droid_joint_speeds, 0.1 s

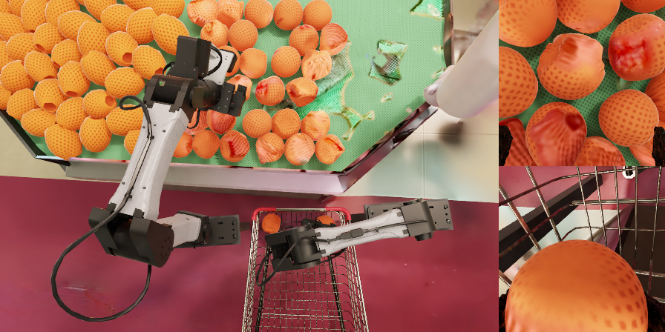R joints 100 182 79 -12 2 -67, -22 -95 -366, 12 -42 -90, 25 89 -38, 76. L joints -17 85 76 -57 8 6, 324 155 172, 33 -24 -91, -43 -90 8, 93. Camera 15 30 896, 17 11 -98, -7 -99 -12

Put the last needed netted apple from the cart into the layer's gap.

[-0.04, -1.12, -0.56, -0.41, -0.12, 0.65, 0.27, 0.59, -0.71, -0.34, -0.49, 0.04, 0.50, 0.00]
